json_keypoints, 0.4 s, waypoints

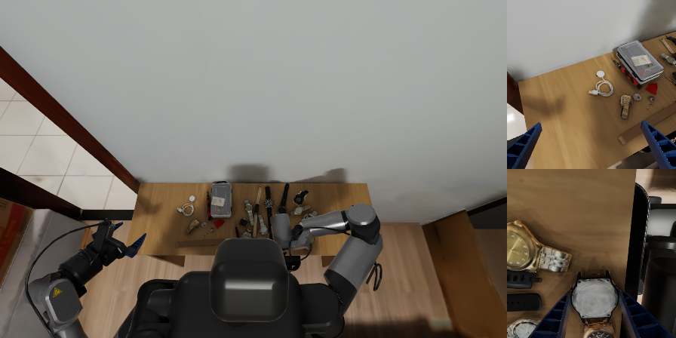R 224 -138 21, 2 -2 -100, -100 -7 -2, 48. L 239 402 256, 74 -34 -58, -39 -92 4, 101. Camera 42 -38 1143, 45 0 -89, 0 -100 0
{"right": {"points": [221.4, -136.6, 141.3, 258.1, -136.1, 22.1, 190.3, -140.7, 20.6]}, "left": {"points": [150.2, 442.7, 325.9, 215.0, 346.2, 258.6, 262.5, 457.4, 253.7]}}

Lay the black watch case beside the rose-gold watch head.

{"right": {"points": [221.5, -137.2, 139.2, 239.0, -138.3, 19.6, 209.3, -140.3, 19.0]}}
